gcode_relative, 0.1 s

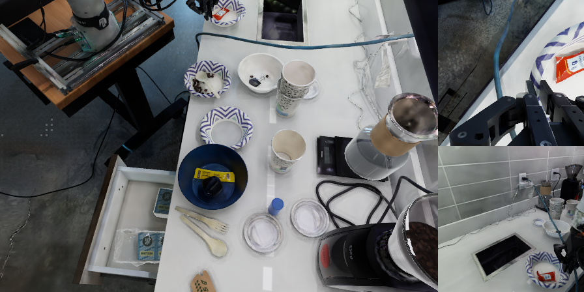R 332 254 68, 1 13 -99, 26 96 13, 12. Camera 924 -353 723, -31 34 -89, 75 66 0

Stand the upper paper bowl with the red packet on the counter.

G91 G1 X0.3 Y0.4 Z-1.7 A0.0 B0.0 C0.0 S12.1
